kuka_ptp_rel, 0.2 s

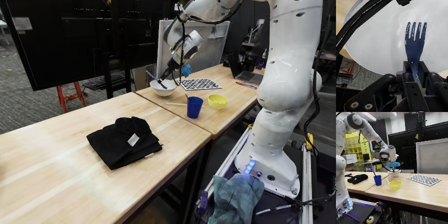R joints -15 20 -4 -120 66 155 -98, 636 -180 92, 53 22 -82, -37 93 1, 17. Camera 25 583 470, 49 -70 -52, -79 -61 7

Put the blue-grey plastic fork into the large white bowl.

PTP_REL {A1 -0.28, A2 0.71, A3 0.35, A4 0.20, A5 0.85, A6 0.28, A7 -0.97}
GRIP(0.0)
